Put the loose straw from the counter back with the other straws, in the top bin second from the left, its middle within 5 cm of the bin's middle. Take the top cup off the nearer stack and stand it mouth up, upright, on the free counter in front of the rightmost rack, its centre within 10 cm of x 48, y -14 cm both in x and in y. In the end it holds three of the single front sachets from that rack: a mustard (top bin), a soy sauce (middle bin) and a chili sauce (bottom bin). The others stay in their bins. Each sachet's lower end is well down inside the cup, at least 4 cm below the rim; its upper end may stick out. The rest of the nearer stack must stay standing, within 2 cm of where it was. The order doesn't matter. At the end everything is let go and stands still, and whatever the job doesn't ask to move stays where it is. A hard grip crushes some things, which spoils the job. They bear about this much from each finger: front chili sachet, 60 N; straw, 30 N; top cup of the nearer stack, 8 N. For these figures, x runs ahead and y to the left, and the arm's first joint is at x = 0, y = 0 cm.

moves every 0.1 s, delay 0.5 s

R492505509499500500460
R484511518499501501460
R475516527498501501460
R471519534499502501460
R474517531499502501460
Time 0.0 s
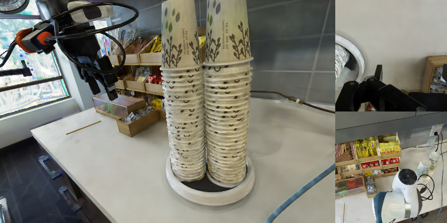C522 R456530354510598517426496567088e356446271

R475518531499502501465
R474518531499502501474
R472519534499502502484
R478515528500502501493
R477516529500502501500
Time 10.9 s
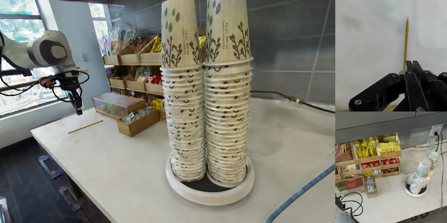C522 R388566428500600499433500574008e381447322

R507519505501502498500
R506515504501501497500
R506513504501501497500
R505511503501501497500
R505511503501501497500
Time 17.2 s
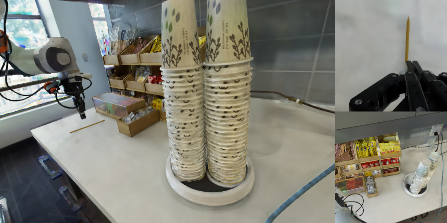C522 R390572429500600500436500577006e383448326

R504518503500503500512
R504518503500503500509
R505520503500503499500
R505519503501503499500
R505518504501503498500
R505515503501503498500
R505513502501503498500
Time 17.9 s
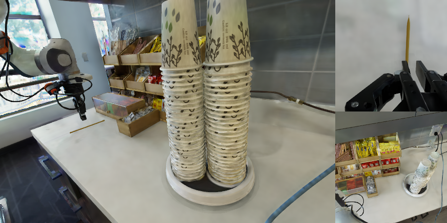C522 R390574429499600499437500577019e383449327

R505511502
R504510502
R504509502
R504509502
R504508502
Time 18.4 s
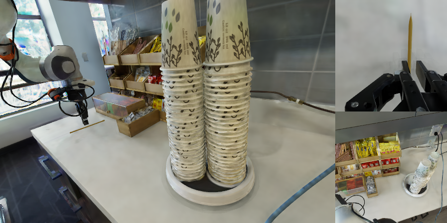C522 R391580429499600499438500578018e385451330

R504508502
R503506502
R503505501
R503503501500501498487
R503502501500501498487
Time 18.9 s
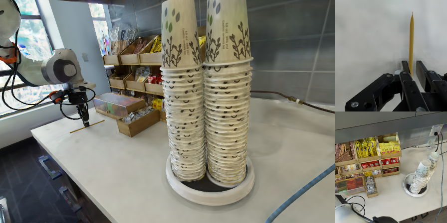C522 R391583430499600500438499579018e386451331

R503502502500501498490
R503502502
R502502502
R501502502
R501502501
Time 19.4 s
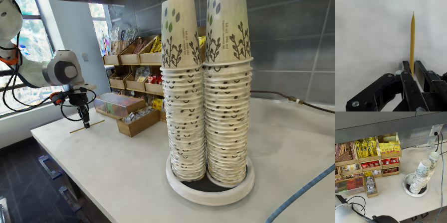C522 R391584430498600500438499579010e386452332

R501502501
R501502501
hold
hold
hold
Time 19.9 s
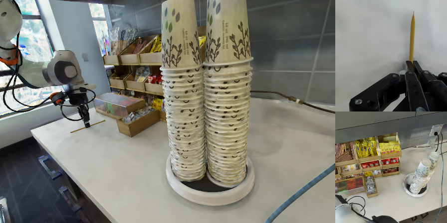C522 R392584430500600500439500579005e386452332

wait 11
R499496500
R499490499
R499483499
R499476499
R499472499
R498469497
R497472496
R496476494
R495481494
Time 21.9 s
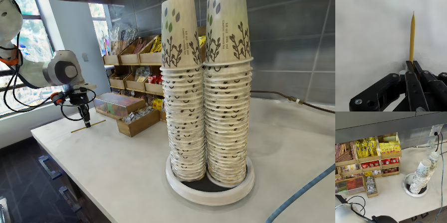C522 R392584430501600500439500579005e386452332

R494483493
R494484493
R494484493
R495485495
R496489496
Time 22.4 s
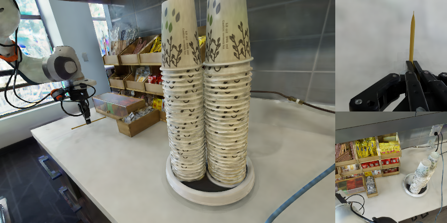C522 R393580432502600500439501579005e385451331

R498495496
R500500497
R501503497
R501504498
R501503500
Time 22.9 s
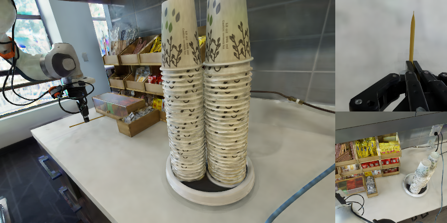C522 R392577431500600500439501580005e384450329

R502501501
R501501502
R501500503
R500500503
R500500503
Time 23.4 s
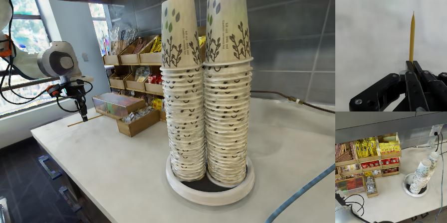C522 R391576429500600499439501579005e384449328

R500501503
R500501502
hold
hold
hold
R502492500502497497495
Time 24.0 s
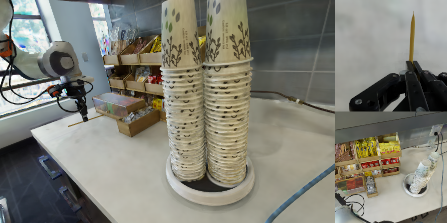C522 R392576429500600499439501579005e384449328

R504483500503494495514
R509465498506489489500
R513448495508484483500
R517435491510481479492
R518428488510479477486
R522425487509478476489
R525425487509478475500
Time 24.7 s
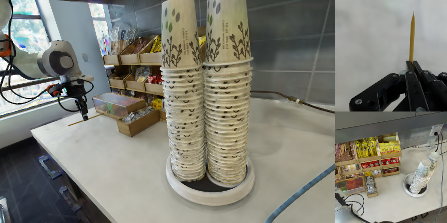C522 R392573431503600502435500576013e382448325

R531427489507479475500
R535429490506480475500
R541431492504482475500
R546432494503483476495
R547433496502484476514
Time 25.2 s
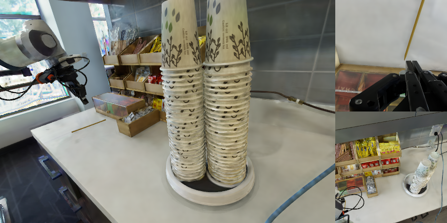C522 R400549432526595518419511558005e374443310

R547433497502484476500
R547432499502484476500
R546431500502484476493
R547432506502486476486
R548433511503488476488
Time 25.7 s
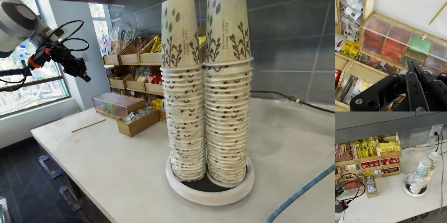C522 R413523431547582532414534539003e368441296

R547443526504495479500
R546453540506501482500
R543471557508509488500
R541486571510514493500
R545498576510517498495
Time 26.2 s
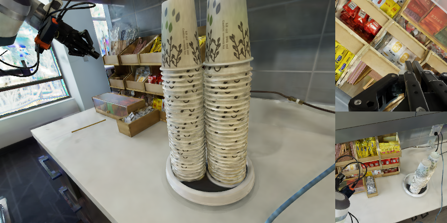C522 R428502431560567543420555525006e365442291

R551502578510518501514
R556503573510517502500
R557503568510516502500
R550506557509514504493
R541510548507513505486
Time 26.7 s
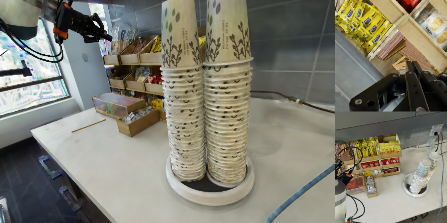C522 R444489446575550543435568534004e372443303

R530514535506511507488
R522518526505510509500
R513517517503508509500
R508514512502507508500
R504510508500505506500
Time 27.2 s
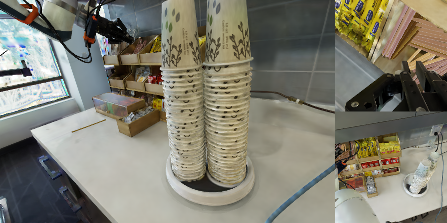C522 R461492464579551535439562549012e388449324

R501509507499503505495
R499505505499502503514
R499502504
R499499504
R499498503499501500493
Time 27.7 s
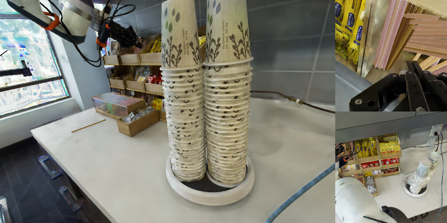C522 R469500470576558530437552557005e395455334

R499498503499501500486
R499499503499501500488
R499499502
hold
hold
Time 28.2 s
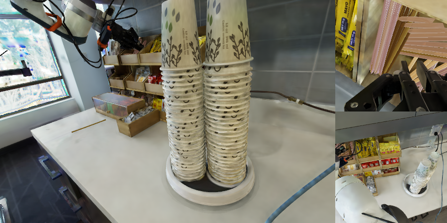C522 R469502471574560529436551558017e396456335

hold
hold
hold
hold
hold
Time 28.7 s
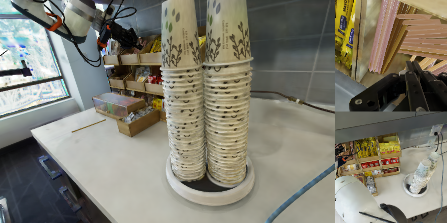C522 R468501472574561528436551558005e396457336

hold
hold
hold
R493494496499499497495
R486488491498498495514
R474477482497496490500
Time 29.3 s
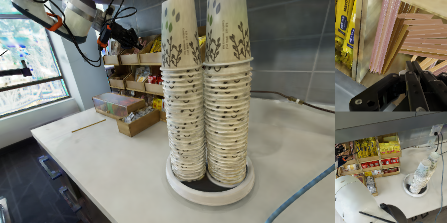C522 R469502472575561528437551558005e396457336

R465468471495494486500
R458467456495492486508
R454471444494490488500
R453481431495486494500
R452491422495483498500
R452505417495485504500
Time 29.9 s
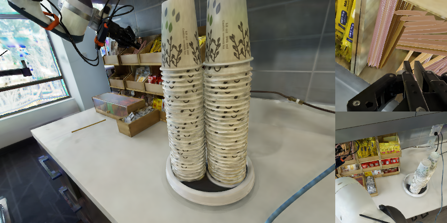C522 R463497472576557530437555554019e392454333

R451516414496487508500
R448533425496493512500
R446547436496498516500
R446561454496505519500
R449569468497509521500
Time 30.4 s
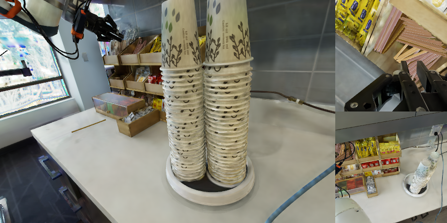C522 R445488456573556540431561540020e379445314

R454573478496513522500
R456574484496516523500
R456574489496517523500
R456574492496518523500
R458576493496519523500
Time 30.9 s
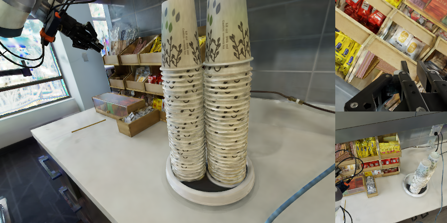C522 R427500437559570540420548536020e367441296

R459577494495519523500
R464578495494520523500
R467579496492521522500
R474580499491521521500
R478580502490521520500
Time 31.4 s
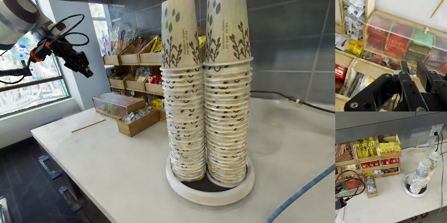C522 R409528432538589526416521550020e370442301

R483571506491519517500
R487562508492517515500
R493547509494513511500
R496534508496511508500
R499519507498508505500
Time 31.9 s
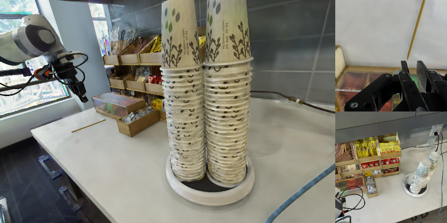C522 R397557429515598510427504568020e377444314

R500509505499506502500
R501503503500504501500
R501501501500503500500
R501501500500503500500
R501502499500503500500
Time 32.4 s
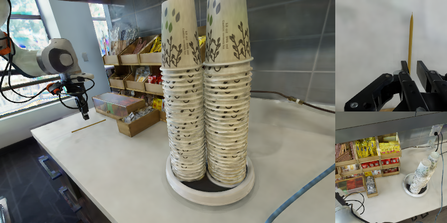C522 R393574430501600500436501577020e384449327

R501502499
R501502499
hold
hold
hold
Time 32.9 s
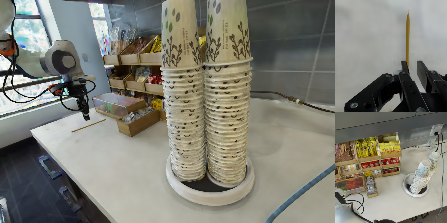C522 R393575432500600500438500578020e385450329

hold
hold
hold
hold
R501507500500498499500
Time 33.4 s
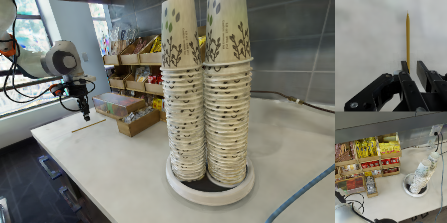C522 R393575431499600500439500579020e385450329

R500514501500496499500
R499520500500496500500
R498523500500497500500
R499520500
R500515500
R501510500
R501506500
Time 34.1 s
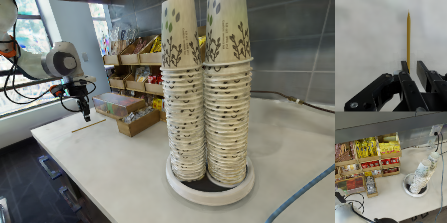C522 R393577432500600500438500578020e386451330

R502505500
R502505499
R502504499
R502503499
R502502499500500499485
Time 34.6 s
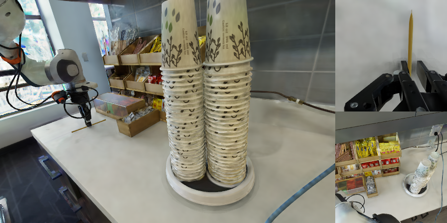C522 R392583432499600500436500577020e388453333

R502502499500500499485
R502503499500500500488
R501502499
R500502499
R500502498
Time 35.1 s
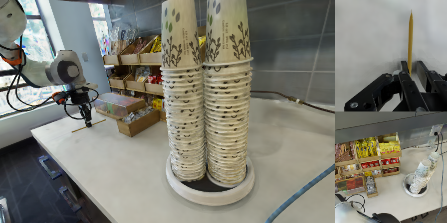C522 R392584432500600500436500577017e388453333

R500502498
R500502498
R500502498
R500502498
R500502498
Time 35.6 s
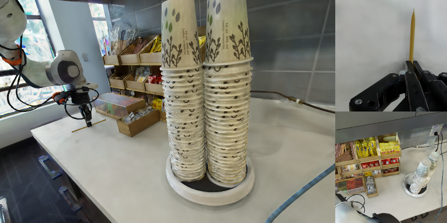C522 R393584432500600500436500577005e388453333

R500495498
R500488498
R500475498
R499462498
R498451498
R498445497
R496446497
R494450496
R493459496499498502495
R492468496499498502514
